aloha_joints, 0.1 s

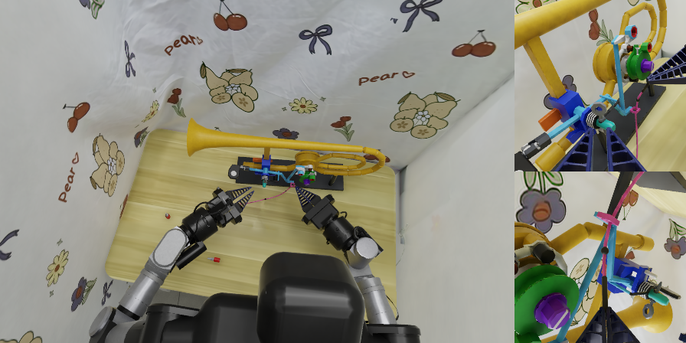R joints -9 -19 13 -88 -113 28 -28, 474 -62 169, 75 64 -14, -65 68 -34, 3. L joints -3 38 -16 -107 -68 -22 5, 437 94 220, 68 -73 -9, -72 -64 -26, 13. Camera 20 56 1292, 41 2 -91, 7 -100 1
[-0.053, 0.664, -0.282, -1.866, -1.195, -0.381, 0.092, 0.13, -0.162, -0.333, 0.225, -1.532, -1.974, 0.492, -0.486, 0.03]

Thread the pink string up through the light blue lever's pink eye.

[-0.053, 0.664, -0.282, -1.866, -1.195, -0.381, 0.092, 0.13, -0.093, -0.347, 0.360, -1.706, -1.842, 0.192, -0.345, 0.00]
